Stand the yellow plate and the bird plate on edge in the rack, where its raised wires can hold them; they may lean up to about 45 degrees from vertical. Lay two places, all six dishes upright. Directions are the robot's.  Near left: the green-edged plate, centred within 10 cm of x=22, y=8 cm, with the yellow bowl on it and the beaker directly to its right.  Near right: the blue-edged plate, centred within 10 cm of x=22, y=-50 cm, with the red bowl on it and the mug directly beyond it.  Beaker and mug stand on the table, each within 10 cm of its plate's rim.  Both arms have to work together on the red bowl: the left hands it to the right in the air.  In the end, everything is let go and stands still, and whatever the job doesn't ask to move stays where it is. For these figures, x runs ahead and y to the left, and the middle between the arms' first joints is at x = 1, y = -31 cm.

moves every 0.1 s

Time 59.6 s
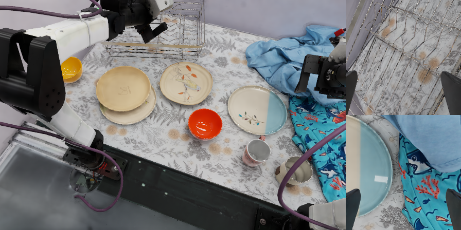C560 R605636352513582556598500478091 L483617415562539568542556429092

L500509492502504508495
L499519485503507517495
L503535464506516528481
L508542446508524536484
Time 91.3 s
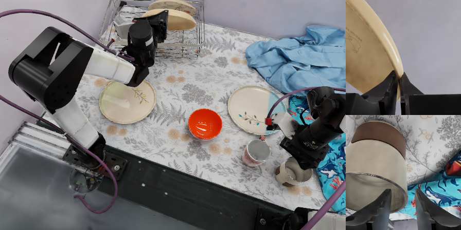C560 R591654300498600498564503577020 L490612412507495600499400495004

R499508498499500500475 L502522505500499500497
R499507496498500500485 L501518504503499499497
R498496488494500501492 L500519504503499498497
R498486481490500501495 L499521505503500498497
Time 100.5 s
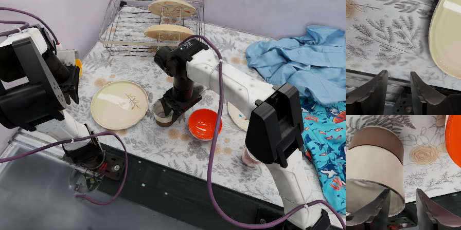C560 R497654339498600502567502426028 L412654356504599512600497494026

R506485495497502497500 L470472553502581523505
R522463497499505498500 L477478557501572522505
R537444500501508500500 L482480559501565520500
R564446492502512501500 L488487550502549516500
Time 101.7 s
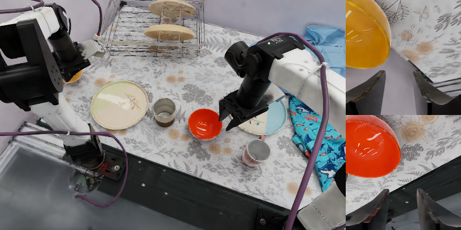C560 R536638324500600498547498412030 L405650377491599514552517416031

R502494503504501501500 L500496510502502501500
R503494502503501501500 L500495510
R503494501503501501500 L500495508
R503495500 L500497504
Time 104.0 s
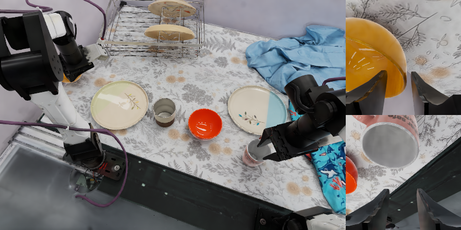C560 R560638302499600507524507403030 L404659384490598518550520416021

R510517487500507501500 L497507497499500500473
R504513496500504501500 L497506496499499500485
R500506501 L500496490497498499492
R498502503 L503485484495497500500
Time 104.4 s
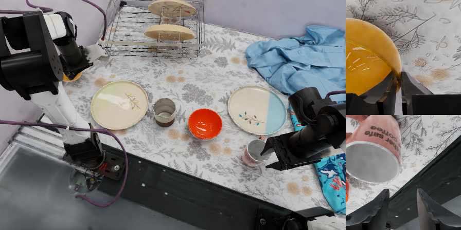C560 R563642299500600506520506402030 L404660384491598517550520415005

R498500503 L507468488498498501500
R498499502 L510451493502499502500
R498499501 L509450499505498502496
L508456503507499502496
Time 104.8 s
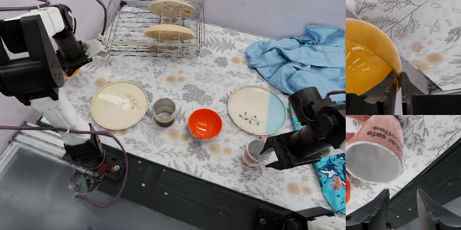C560 R562642300500600507520507402030 L406651383490598518549521415005

L504473499504498501496
L502486495
L501489497
L501488499502497501496
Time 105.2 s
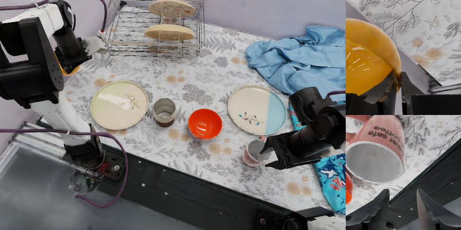C560 R562642300499600507519507402030 L407649382490598518549521415005

L501488500502497501496
L500488500502497501496
L500488501502498500496
L500490502503499500496
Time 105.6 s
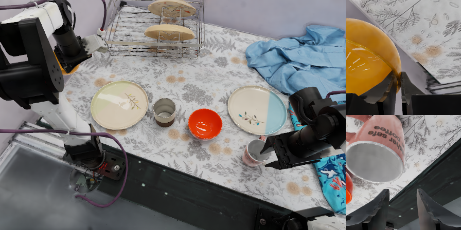C560 R562642300499600507519507402030 L407647382489598518550521416005

L500494501
hold
L500502499
L500503499
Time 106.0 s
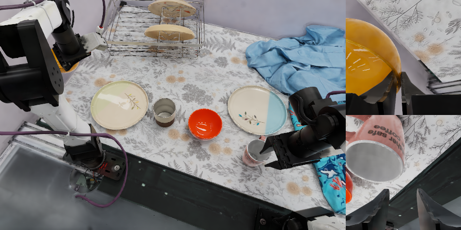C560 R562642300499600507519507402030 L407645382489597520550523417005

L500503500
L500503500
L500503500
L500503500
L500503499
L500503499
L500502500
R499508508502500500500 L508498493497492499496
R497515517504500501500 L516494486496484497496
R497527515503500501500 L542495480495470494496
R498535510500500500500 L564495478496460493496
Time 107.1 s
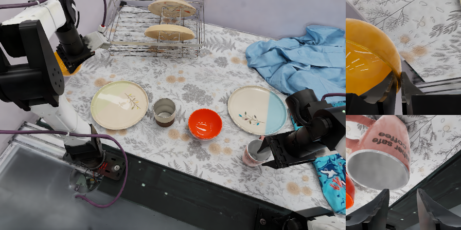C560 R562647302498600509519509402030 L414645379490598516562519423005

R499533504498500500500 L580500472497454495496
R499526502498500500500 L585506465496450496496
R499514504500500500484 L581511457496450500496
R499507504500500500484 L576516451496450502496
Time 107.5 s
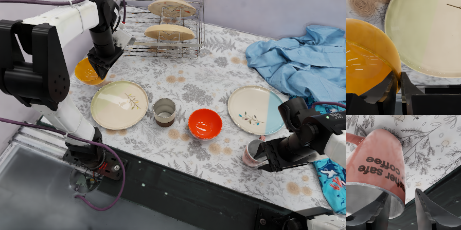C560 R562654301499600506519506402026 L438645374490599511583514445005

R499503503500500500474 L563522448495457505496
R500503502499500500485 L552524448495462507496
R501494496496500500492 L534528459496471508496
R502485491494499499493 L521532470497478508496
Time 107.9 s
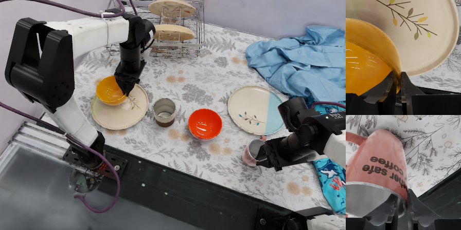C560 R562654301499600507519507402008 L459652359485599504595515474005

R515468505496488499493 L506529480498485507496
R529451522499477500493 L498524488498490506496
R550448539503473501493 L497515498501493504496
R564454544504472501493 L500509505503496502496
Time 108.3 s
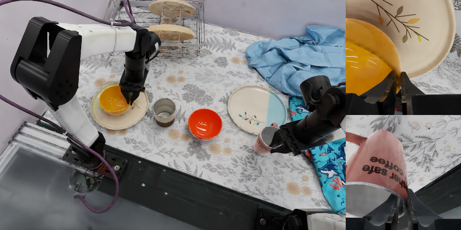C560 R569645308499600505527505404008 L461657355482598501597517483005

R575468531502473500493 L500508504503498502528
R579477520499474500493 L499507502502499502528
R575482511500478500493 L496495493497499504525
R570484506501482501493 L493482484493499507500
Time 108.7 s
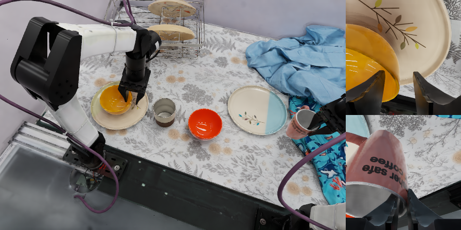C560 R598638319499600506542506409008 L461658357483598504597517484032

R550487502502486501493 L514465494493519505500
R534488500502489501493 L537451510496539501500
R514490500502491502493 L566455518497558499500
R504490501501493502493 L579469516496569501500
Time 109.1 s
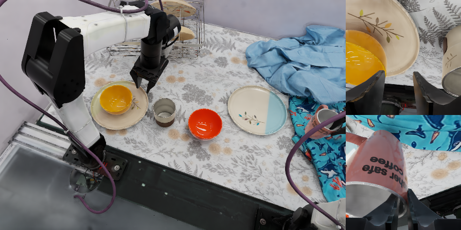C560 R610637318498600505548506412008 L477644363489599512587516453032

R499491502502495502493 L585486502494573505500
R499491503502497502493 L587496494494575506500
R499491503502498502493 L588499485495573505500
R499491503 L588501479497572504500
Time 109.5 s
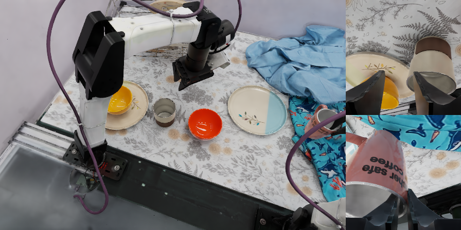C560 R610636318497600506550506414008 L507642362497599517534517407032

R499492503 L587504469498569504496
R499495501 L586508462499568504500
R500499500 L583515453501564503495
R500500499 L581520448502561502500
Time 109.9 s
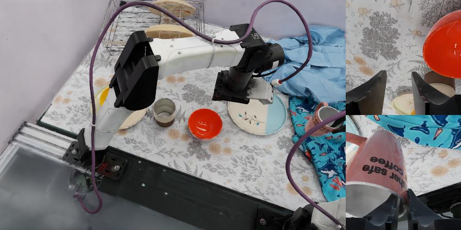C560 R609635319496600507551508414008 L536644351508598517470518406028

L569529449502552502500
L564533453502544499500
L542534469501530500500
L526531481500520501500
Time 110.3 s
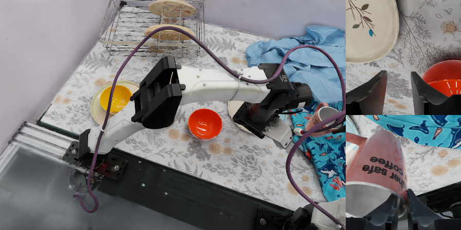C560 R609635319496600507551508414008 L553653336512598514434519427027

L514522493500511500500
L508516499499506500500
L504513498499504501500
L501512498499503502500
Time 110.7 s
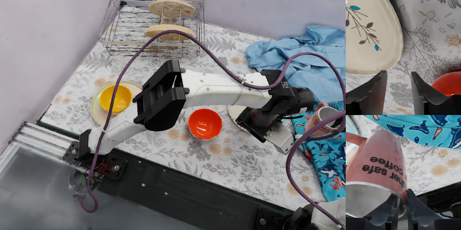C560 R609635319496600507551508414008 L556655335515598514431521431027

L499512497499502503500
L499512497498502503500
L498512498498502503500
L498512498498502503500
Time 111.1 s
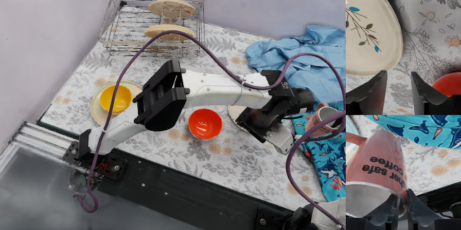C560 R609635319496600507551508414008 L556656335515598514430520431027

L499510497499502502500
L499507498
L499504499
L499502500
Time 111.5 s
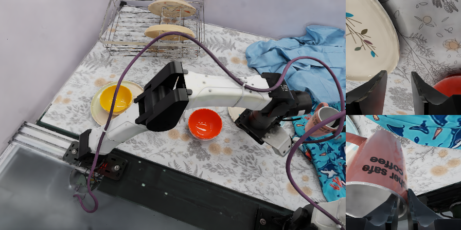C560 R609635319496600507551508414008 L556658335513598513429519432027

hold
hold
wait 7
L504510505
L509523510501500498500
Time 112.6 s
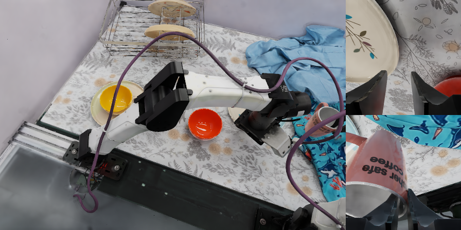C560 R609635319496600507551508414008 L556659335514598513429519432027

L507531511501500499500
L503539511500499502500
L501530510500499502487
L502517508500499501487
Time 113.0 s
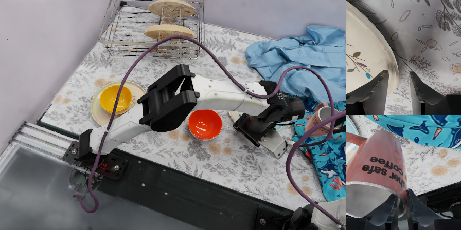C560 R609635319496600507551508414008 L557667336512598513429518432024

L502507505500499500476
L502503504500500499485
L500499499500499499492
L499496495500498499494
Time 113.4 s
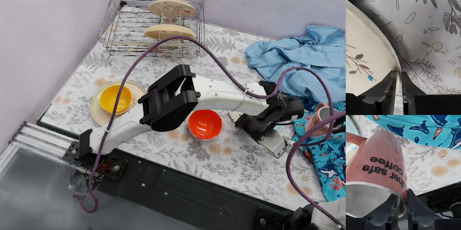C560 R609635319496600507551508414008 L557668337513598514429519432006

L498492485500497499494
L497488477501497498494
L495488467500497498494
L493487455
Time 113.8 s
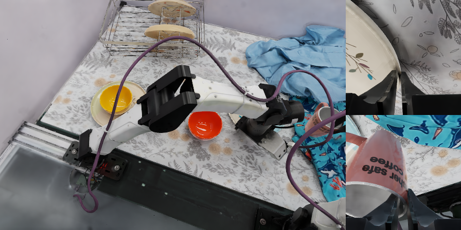C560 R609635319496600507551508414008 L557668334514598516431521431005

L492488447
L491488446
L491491448498500499496
L491493451497500498496
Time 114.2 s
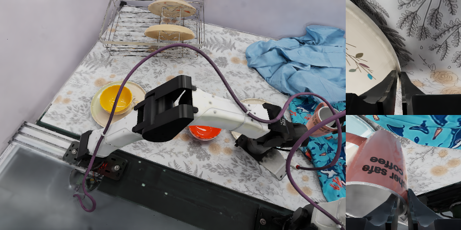C560 R609635319496600507551508414008 L555668321514598516430521432005

L490499461497500500496
L489505468496500502496
L491505477496499502496
L492505483496499502496
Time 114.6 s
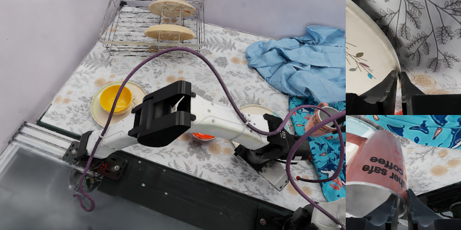C560 R609635319496600507551508414008 L554668315514597517429522433005

L492505483496499502522
L492505484495499502522
L486496483496499505520
L483484487497498505500
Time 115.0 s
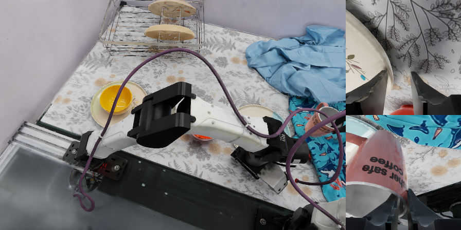C560 R609635319496600507551508414008 L553669314513598516429521433026

L475462492497494502500
L469440495497489499500
L447430507497484497500
L431428519499480497500
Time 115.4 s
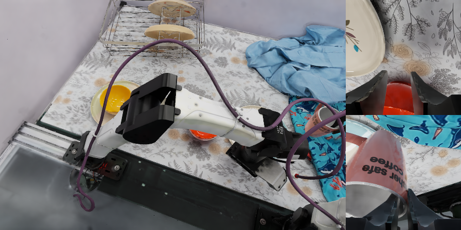C560 R609635319496600507551508414008 L546660312511598514433518428026

L424449526500479497505
L430468529501480497505
L448490525502483498505
L464501518502488499500
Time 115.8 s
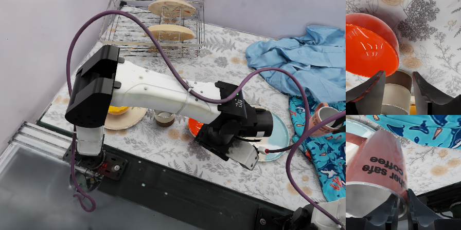C560 R609635319496600507551508414008 L522648318508599514446517418031

L486502512502492497500
L495501510503495497500
L501496509503496496500
L503493508503496495500
